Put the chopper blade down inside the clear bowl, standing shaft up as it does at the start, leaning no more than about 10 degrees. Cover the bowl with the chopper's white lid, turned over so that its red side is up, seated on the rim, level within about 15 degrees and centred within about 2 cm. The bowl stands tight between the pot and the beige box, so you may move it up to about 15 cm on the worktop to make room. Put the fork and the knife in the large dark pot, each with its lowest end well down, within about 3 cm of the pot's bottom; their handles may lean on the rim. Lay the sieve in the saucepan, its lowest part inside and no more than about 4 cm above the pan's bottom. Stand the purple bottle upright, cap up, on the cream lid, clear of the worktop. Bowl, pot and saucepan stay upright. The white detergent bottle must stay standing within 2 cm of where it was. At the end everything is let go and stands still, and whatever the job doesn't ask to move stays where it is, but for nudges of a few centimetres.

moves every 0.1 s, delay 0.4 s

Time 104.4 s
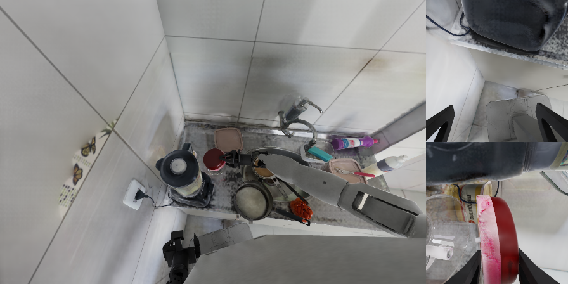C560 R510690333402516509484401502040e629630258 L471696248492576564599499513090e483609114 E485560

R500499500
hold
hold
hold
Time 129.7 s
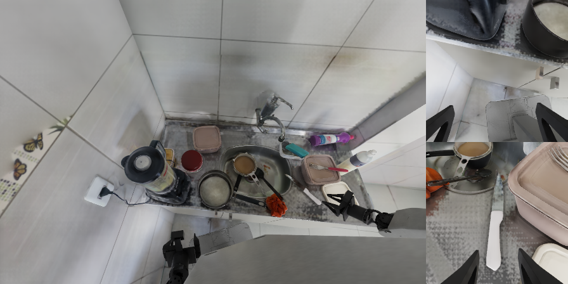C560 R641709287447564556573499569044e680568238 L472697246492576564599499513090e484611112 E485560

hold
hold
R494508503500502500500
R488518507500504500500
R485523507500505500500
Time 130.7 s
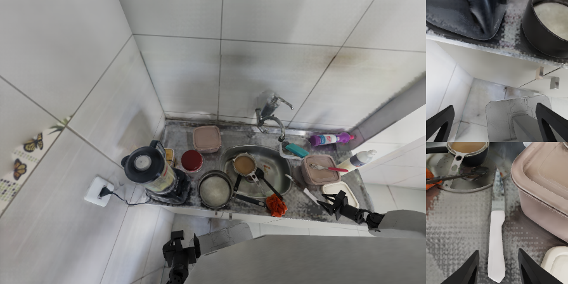C560 R637716288450564558576500565044e679575233 L472697246492576564599499513090e484611112 E485560

R497504501
R498504500
R498505501
R499507503
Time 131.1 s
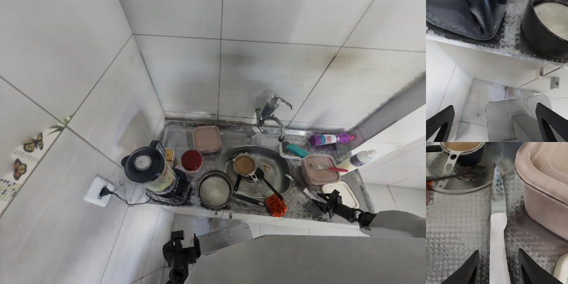C560 R635721290451564560578500563044e677582230 L472697246492576564599499513090e484611112 E485560

R497507503e496510491
R497505501
R499502498500500500460
R500502493499499499460
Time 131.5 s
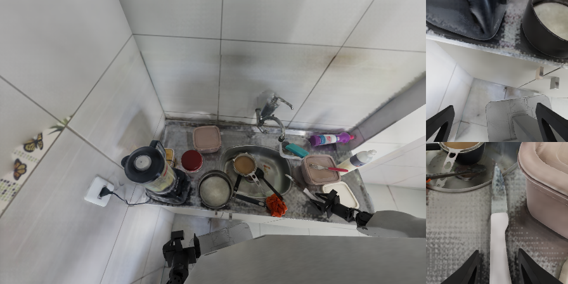C560 R635723291451564560578500563044e676585228 L472697246492576564599499513090e484611112 E485560

R501500496499500499471
R501500498499500499477
R501500497499500499477
R501500497499500499477
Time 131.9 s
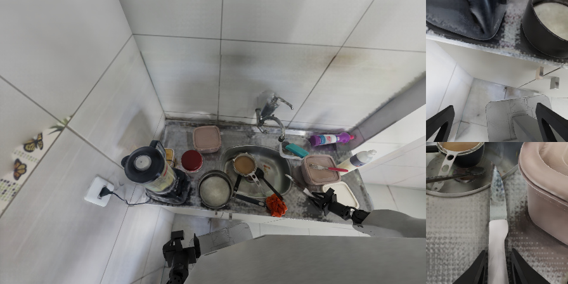C560 R633724293451563561578500563027e675587227 L472697246492576564599499513090e484611112 E485560

R501500498
hold
hold
hold
R494485498
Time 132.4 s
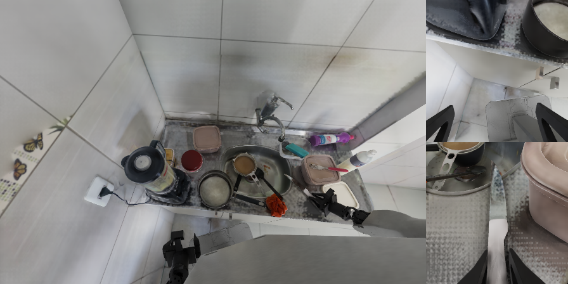C560 R633724293451563560578500563024e675587227 L472697246492576564599499513090e484611112 E485560

R487471497
R482458497
R482452501
R476453503501498500490
R471455502
R467465500500497499490
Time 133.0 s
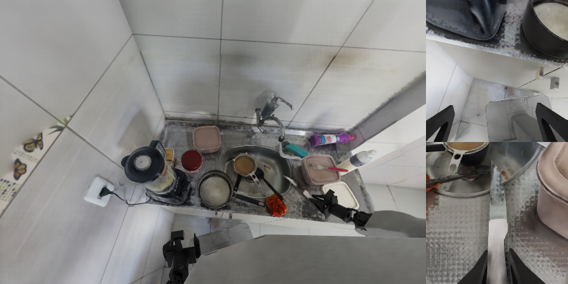C560 R630719290452565559578500563024e677580230 L472697246492576564599499513090e484611112 E485560

R465474497499496498490
R464478497499497497490
R476485500
R475487501499498500490
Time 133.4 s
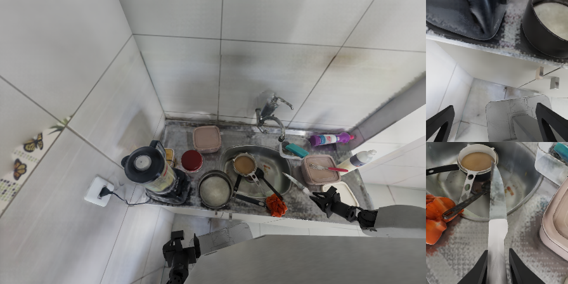C560 R621703289452566558577499564024e680565240 L472697246492576564599499513090e484611112 E485560

R472488501499497497490
R461483501499496497490
R471485505
R474487504501498500490
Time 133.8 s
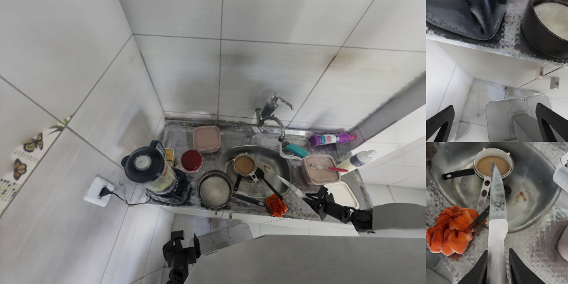C560 R610698286454571553574497567024e680561244 L472697246492576564599499513090e484611112 E485560

R471488501500498498490
R460484499499497498490
R470487501
R472488505500499500490
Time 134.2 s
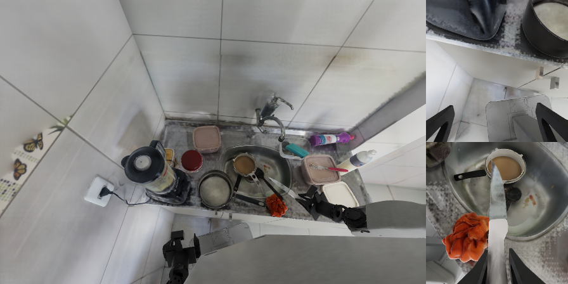C560 R599694285455574550570495571024e680562244 L472697246492576564599499513090e484611112 E485560

R469489503499498497490
R460484504500497498490
R468486505e497514496
R472489506500499500490e496517496
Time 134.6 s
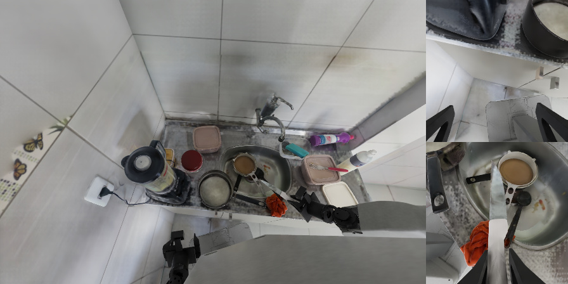C560 R589692282457578545567494574024e680567242 L472697246492576564599499513090e484611112 E485560

R469489510500498497490
R458485512500498499490
R466486507
R470490507501499501490
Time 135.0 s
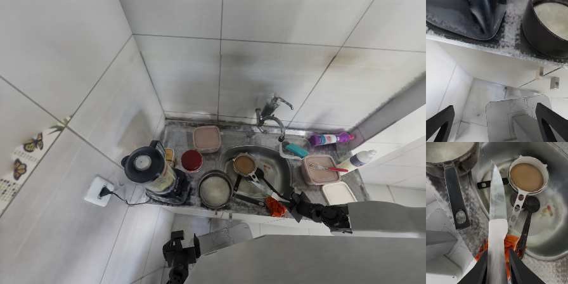C560 R578689281458581542564494577024e679573239 L472697246492576564599499513090e484611112 E485560

R469492507500498498490
R458489509500499499490
R466488510
R469490511501499501490
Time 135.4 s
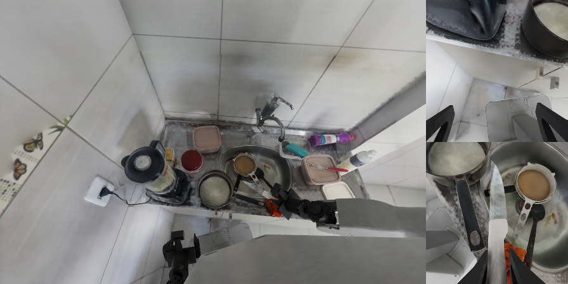C560 R567686283461583539561492579024e676584235 L472697246492576564599499513090e484611112 E485560

R468493510500498498490
R458491513500498499490
R466489512
R469491512500500502490
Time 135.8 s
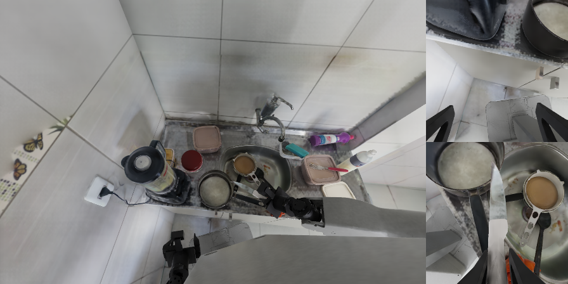C560 R555684283463585536559491580024e670597232 L472697246492576564599499513090e484611112 E485560

R469496511499499499490
R459494515500499499490e467534519
R468491512e480518521
R474501513501499501490e482514523
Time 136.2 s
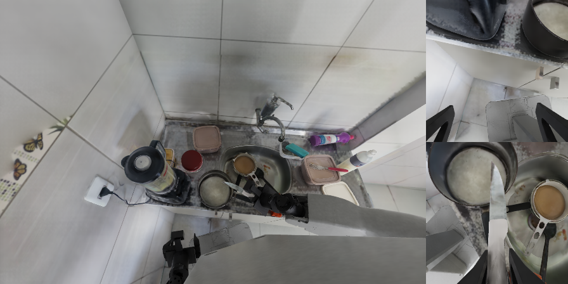C560 R544684285465587533556491582024e661609232 L472697246492576564599499513090e484611112 E485560

R476513520
R478512518502500500490
R480515512
R486519509e489503520
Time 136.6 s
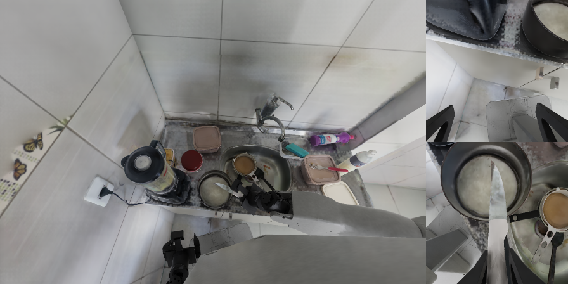C560 R533684285466589530554492584024e653619236 L472697246492576564599499513090e484611112 E485560

R492523511e493500523
R495508514
R495502518503502502490
R494505511
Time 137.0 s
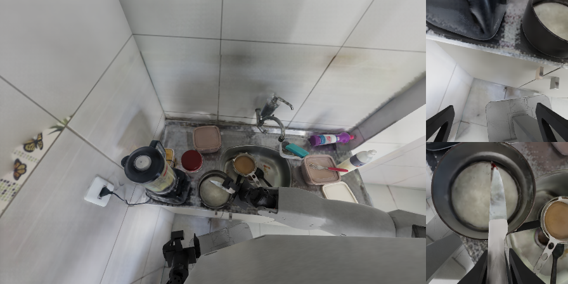C560 R526694288467590530552491585024e646624241 L472697246492576564599499513090e484611112 E485560

R495510507e496497516
R494508504e497496518
R495500510
R497497517503501501490
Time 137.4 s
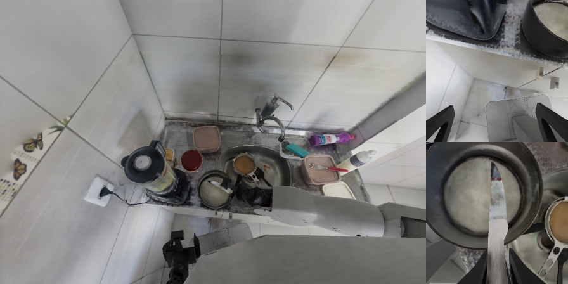C560 R526699293468589532553489584024e644624246 L472697246492576564599499513090e484611112 E485560

R498501510
R498504506e499496511
R497504504e499495513
R497500507
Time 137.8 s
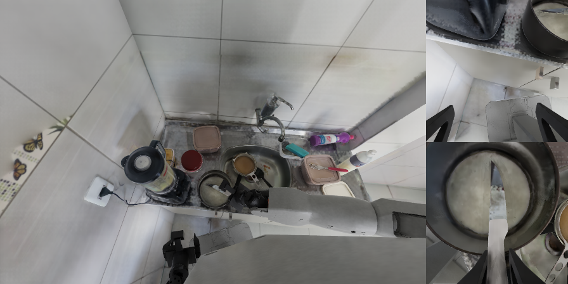C560 R524703291467590530552491585024e643624249 L472697246492576564599499513090e484611112 E485560

R499497510
R499497506
R499497504
R499497504
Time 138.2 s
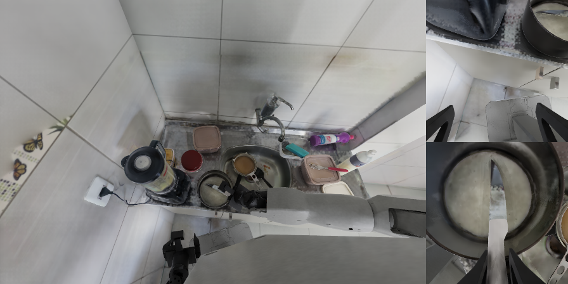C560 R523705290467589530552491585024e642624252 L472697246492576564599499513090e484611112 E485560

R499498502
R499498502
R499498502
R499498501
hold
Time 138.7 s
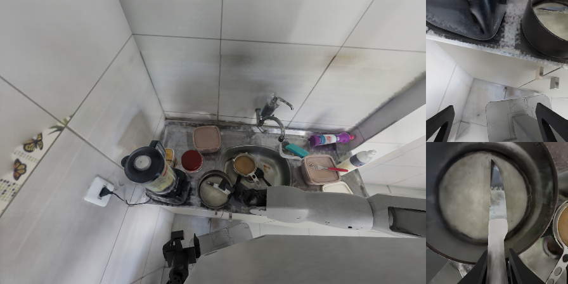C560 R523705292467589531553490585024e642624253 L472697246492576564599499513090e484611112 E485560

hold
hold
R500499500500500500517
R500499500500500500517
R500499500500500500516
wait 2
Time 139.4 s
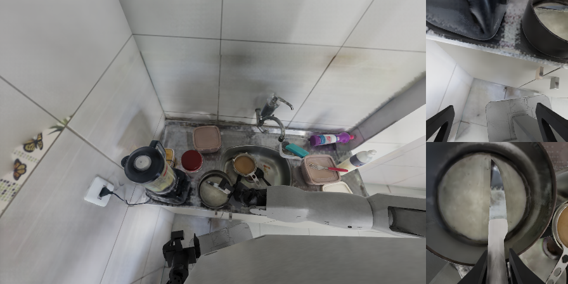C560 R523705292467589531553490584024e642624253 L472697246492576564599499513090e484611112 E485560

hold
hold
R505483496
R509466492
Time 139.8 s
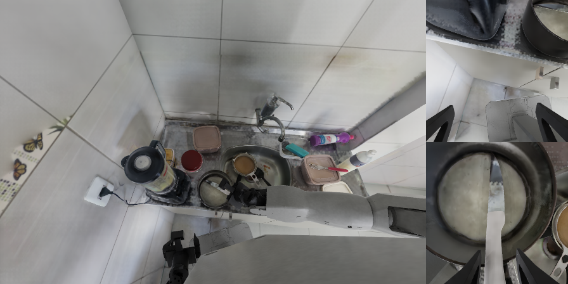C560 R523705292467589531553490584039e643624253 L472697246492576564599499513090e484611112 E485560

R525459496499499500500
R539465499
R547478506499498499500e539451511
R545486509499497499500e534451512
R541488512498497499500
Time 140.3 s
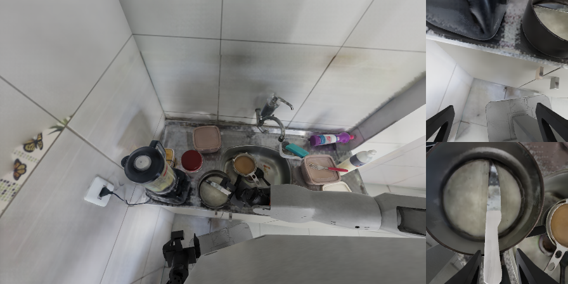C560 R525697292466588532553491584040e646620253 L472697246492576564599499513090e484611112 E485560

R527491512
R525491510
R527490507499498501500
R536489508498497500500
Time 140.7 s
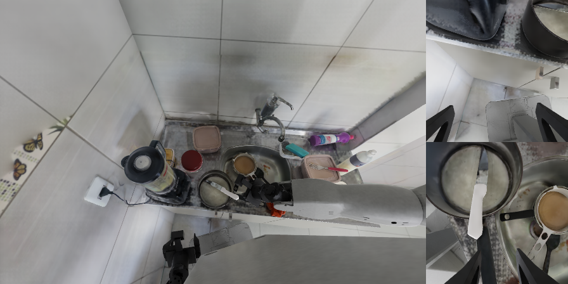C560 R541689292465590527550493586040e659605256 L472697246492576564599499513090e484611112 E485560

R530493509
R527492510
R526490508499498500500
R534488509498497500500
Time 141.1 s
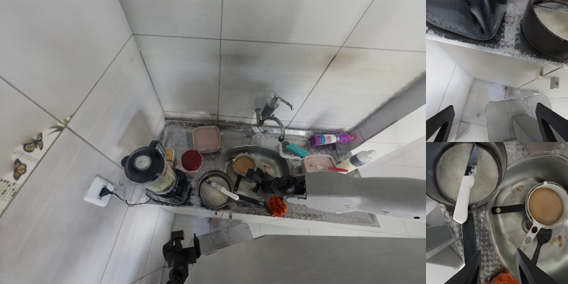C560 R550686296463590525548496587040e666594257 L472697246492576564599499513090e484611112 E485560

R529492510
R528493511
R528492508499498499500
R535490509498497499500
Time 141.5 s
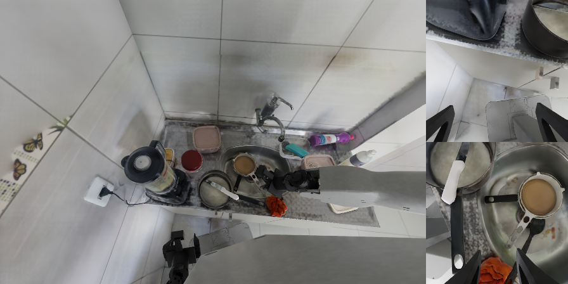C560 R561683298462590522546498589040e671582256 L472697246492576564599499513090e484611112 E485560

R528493510
R528495510501499498500
R529495508499497499500
R536493509499497499500
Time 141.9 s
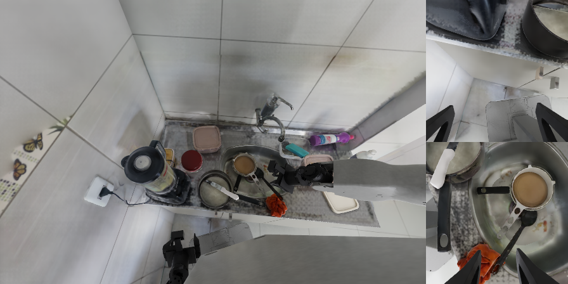C560 R571680302462590520544499590040e675572256 L472697246492576564599499513090e484611112 E485560

R530495510501499497500
R528496509500499497500
R528497507499497498500
R536496509499496498500
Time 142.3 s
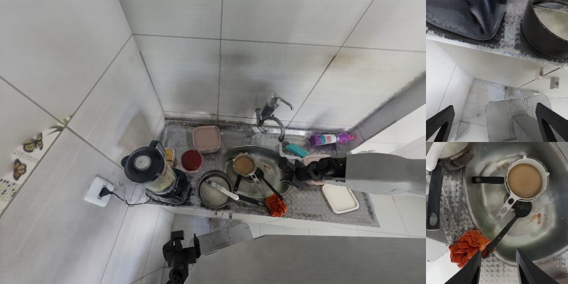C560 R584678305462591517541500591040e678561254 L472697246492576564599499513090e484611112 E485560

R530497509500498497500
R529497508500499497500
R529498508500497498500
R536499508499496497500
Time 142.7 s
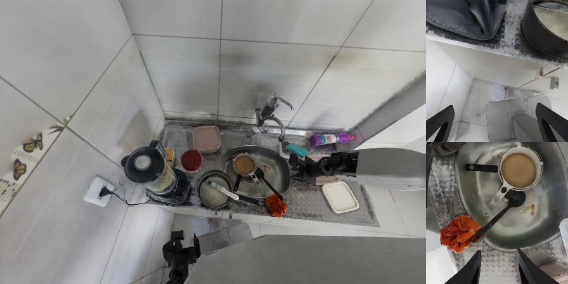C560 R593677308464592515539500592040e679555253 L472697246492576564599499513090e484611112 E485560

R529500508500498496500
R527499507500498497500
R528500506500496498500
R536502508499496496500
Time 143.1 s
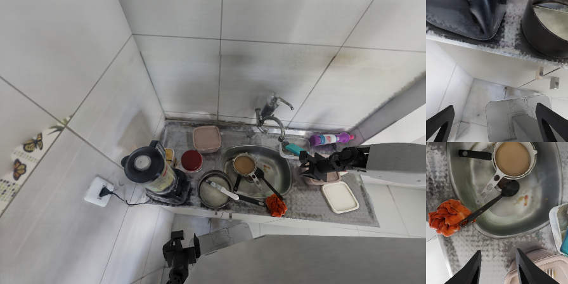C560 R604677311466593513535500594040e680549252 L472697246492576564599499513090e484611112 E485560

R529501506500498496500
R526500505500498497500
R529501505499496498500
R539503507499496496500
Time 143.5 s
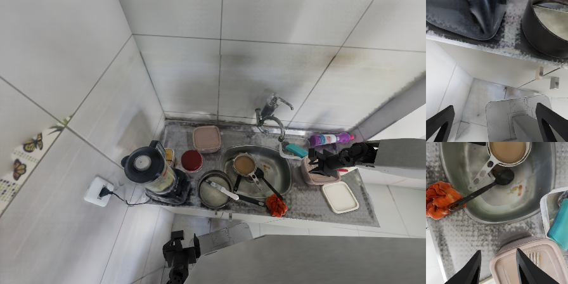C560 R616677314468594512531499595040e680546251 L472697246492576564599499513090e484611112 E485560

R528501506500498496500
R525500505500498497500
R528501506499496498500
R538503508499496496500
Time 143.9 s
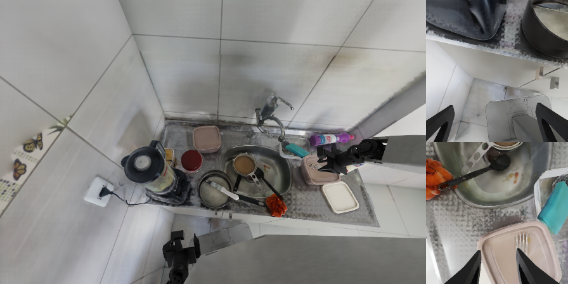C560 R627678317471595510527498596040e680544251 L472697246492576564599499513090e484611112 E485560

R526502505499498497500e499495504
R523502504500498498500e499497504
R527506500498497498500
R535509499498497496500
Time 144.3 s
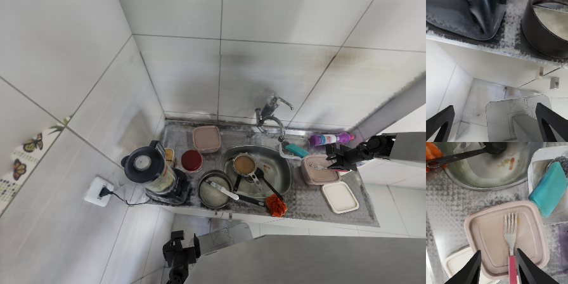C560 R639678320475596508523498597040e680542251 L472697246492576564599499513089e484611112 E485560

R528507502499498497500
R517506501
R513507500499499499500
R511506500
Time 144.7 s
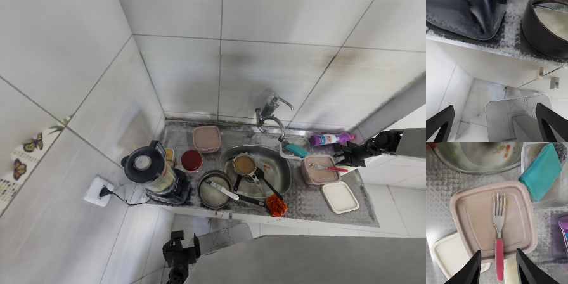C560 R650679323478597508519497598040e680542252 L472697246492576564599499513089e484611112 E485560

R509505499499499499500
R508504499
R507504499500498499500
R507504499
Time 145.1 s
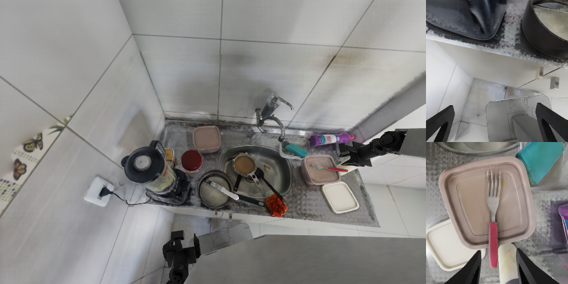C560 R657681325480598507518497598040e680544252 L472697246492576564599499513089e484611112 E485560

R506504499
R506503499
R504502499
R501501498
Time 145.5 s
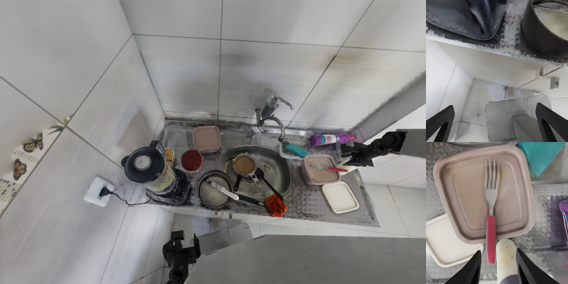C560 R661683325481598506516497599040e680546252 L472697246492576564599499513089e484611112 E485560

R500501498
R500500498
R500500498
R500500497
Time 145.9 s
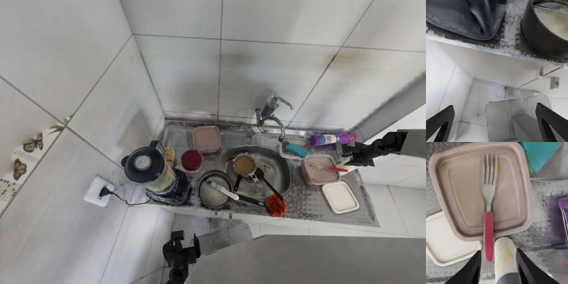C560 R662683326481598507516496599040e680547252 L472697246492576564599499513089e484611112 E485560

hold
hold
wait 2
R495512497499502499500
R490525495499504498500
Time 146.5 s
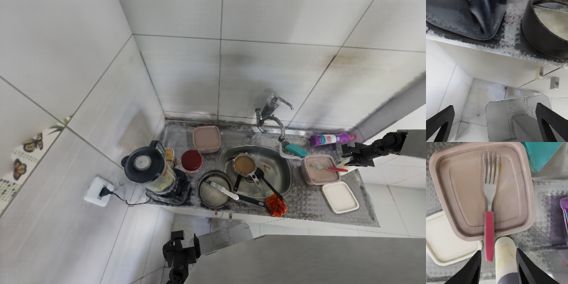C560 R662684325481598506516497599040e680547252 L472697246492576564599499513089e484611112 E485560

R489522495
R489521494500502501500
R494520496500502500500
R497516499
R497514499
R498513500500501500500
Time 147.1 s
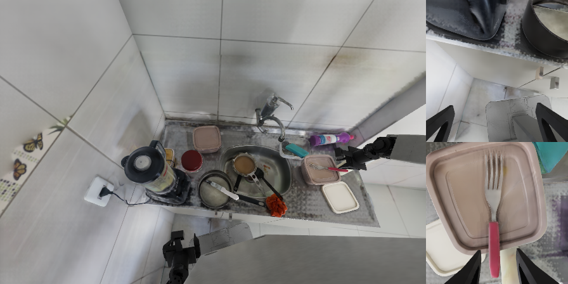C560 R659692323482598506519498598040e679553253 L472697246492576564599499513089e484611112 E485560

R499512500
R501507500
R500505501
R501506501
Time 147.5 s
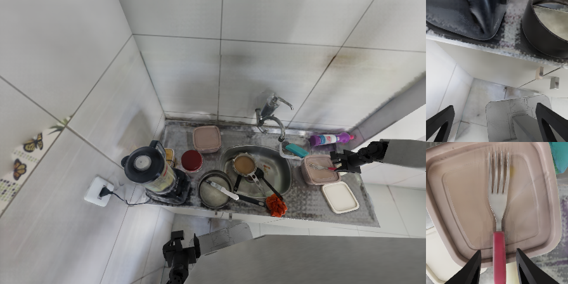C560 R658698322482598506520498598040e679558253 L472697246492576564599499513089e484611112 E485560

R502507501
R499507500
R499507500
R500505500
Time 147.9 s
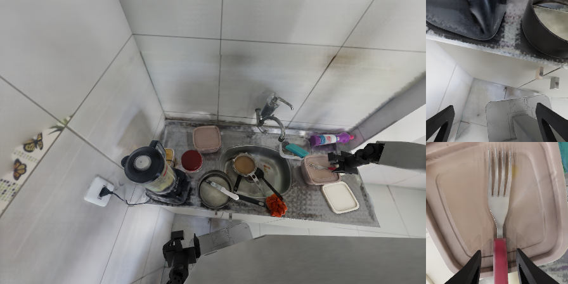C560 R658701322482598506521498598040e678562253 L472697246492576564599499513089e484611112 E485560

R500502501500501499461
R500500501500501500461
R500499501501500500476
R500499501501500500485
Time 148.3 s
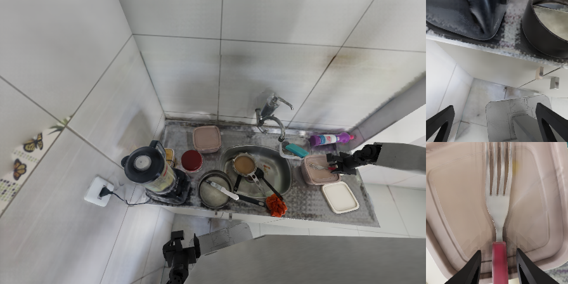C560 R658704322483598506521498598040e678564253 L472697246492576564599499513089e484611112 E485560

R501498501500500500485
R501499500500500500485
hold
hold
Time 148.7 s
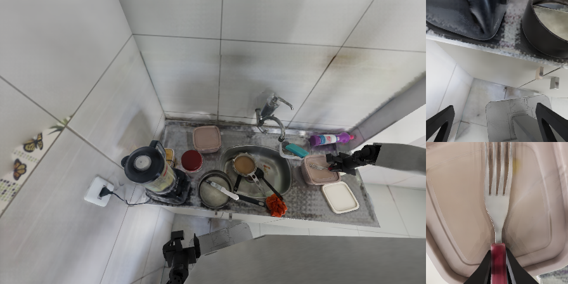C560 R658704322483598506521498598016e677565253 L472697246492576564599499513089e484611112 E485560

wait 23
R494483497
R488467495
R478465494502495500490
R476472497504491499490
R471479497503490499490
R463486494503489501490
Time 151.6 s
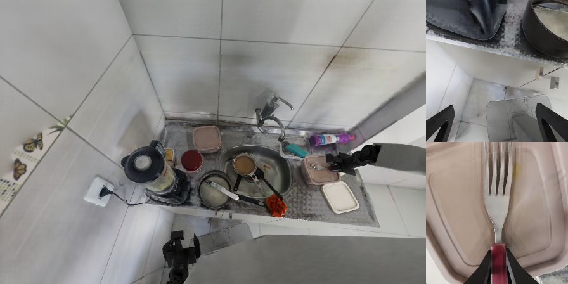C560 R654701320482598505521499598016e678561253 L472697246492576564599499513089e484611112 E485560

R462490495504488501490
R463491496504488500490
R462490496504488500490
R460489498505487501490
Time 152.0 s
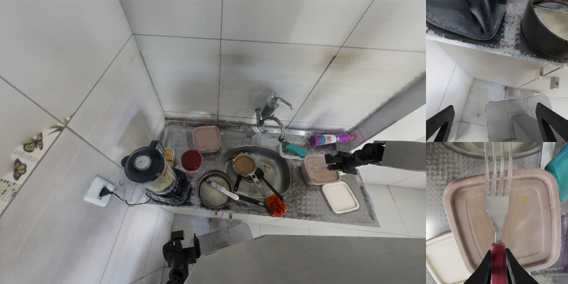C560 R646692319483598507510495599016e679553253 L472697246492576564599499513089e484611112 E485560

R461490498505487501490
R462491497505488500490
R460491496505488500490
R458491496504487501490
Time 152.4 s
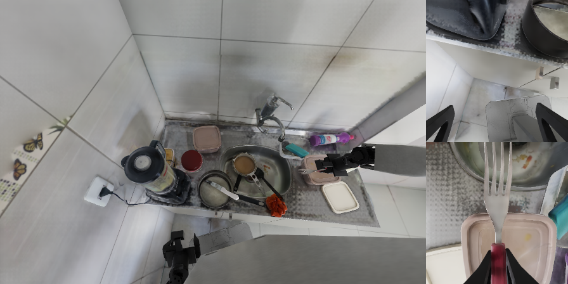C560 R632690316481598509492490599016e679553253 L472697246492576564599499513089e484611112 E485560

R473493498502492501490
R474493499502493500490
R470493498503490498490
R461490498504488499490
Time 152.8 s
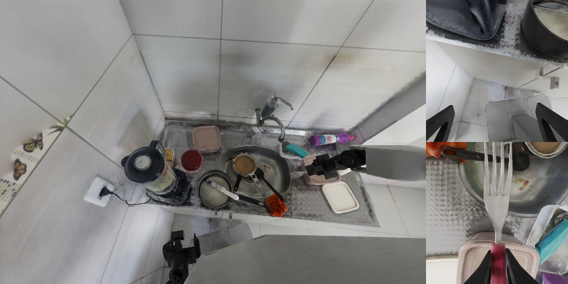C560 R618687314480597512474483595016e679554253 L472697246492576564599499513089e484611112 E485560

R467492498503492501490
R470494497502493499490
R469493498503491497490
R462490499504489497490
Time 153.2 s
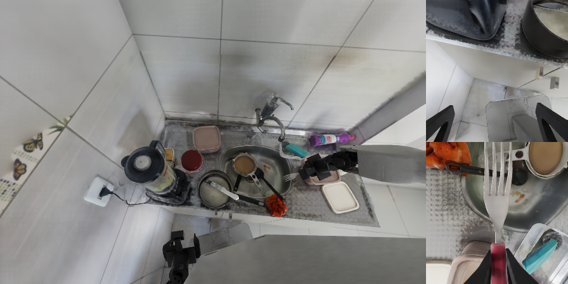C560 R605685313480597513460480589016e678559254 L472697246492576564599499513089e484611112 E485560

R467492498502492500490
R469493498502493499490
R469493498503491496490
R461491499504490495490e488535502
